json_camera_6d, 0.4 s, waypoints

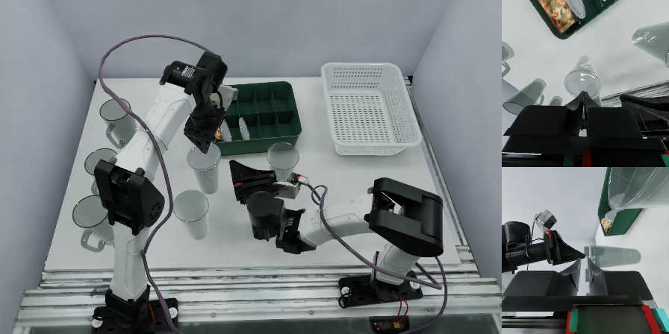R -36 -3 870, -18 -80 58, 9 57 82, 15. L -114 -51 896, 8 35 93, 92 34 -21, 1. Camera 928, 1 -54 -84
{"right": {"position": [-0.036, -0.003, 0.870], "rotation": [0.979, -0.202, 0.029, 0.094, 0.571, 0.816], "gripper": 0.015}, "left": {"position": [-0.114, -0.051, 0.896], "rotation": [0.395, -0.870, 0.296, 0.915, 0.344, -0.210], "gripper": 0.001}}

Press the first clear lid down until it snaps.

{"right": {"position": [-0.036, -0.003, 0.870], "rotation": [0.979, -0.201, 0.031, 0.091, 0.572, 0.815], "gripper": 0.015}, "left": {"position": [-0.119, -0.019, 0.938], "rotation": [0.397, -0.808, 0.435, 0.917, 0.339, -0.208], "gripper": 0.002}}
